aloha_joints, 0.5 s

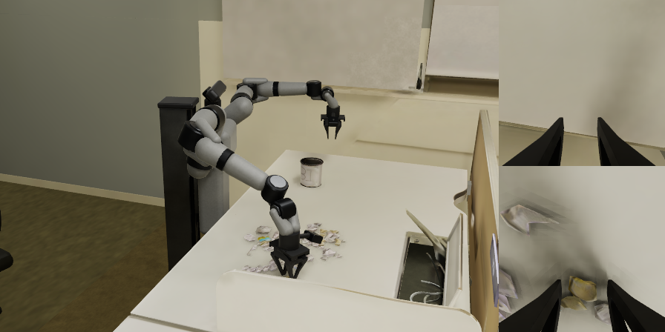R joints -75 89 -82 -86 22 28 -63, 339 -548 16, 0 0 -100, 69 -73 0, 39. L joints -41 89 -19 -107 2 7 -94, 470 419 130, 0 -1 -100, -100 0 0, 28. Torso joints 517. Base. Camera 393 -1880 823, -11 93 -34, 99 12 0
[-0.716, 1.548, -0.339, -1.876, 0.035, 0.119, -1.632, 0.31, -1.312, 1.557, -1.425, -1.493, 0.382, 0.485, -1.093, 0.43, 0.517, 0.000, 0.000, 0.000]

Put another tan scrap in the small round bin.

[-0.716, 1.548, -0.339, -1.876, 0.035, 0.119, -1.632, 0.32, -1.310, 1.552, -1.430, -1.491, 0.384, 0.484, -1.092, 0.25, 0.517, 0.000, 0.000, 0.000]
